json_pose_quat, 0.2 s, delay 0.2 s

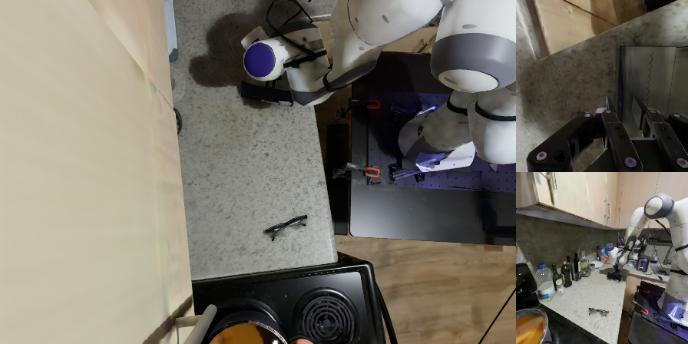R 441 -212 50, -15 -43 -89, 13 89 -44, 26. Camera 474 272 1036, 1 -15 -99, -100 -5 0
{"arm": {"position": [0.441, -0.212, 0.050], "rotation": [0.058, -0.081, -0.970, 0.224], "gripper": 0.026}}

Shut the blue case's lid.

{"arm": {"position": [0.451, -0.223, 0.033], "rotation": [0.053, -0.077, -0.965, 0.246]}}
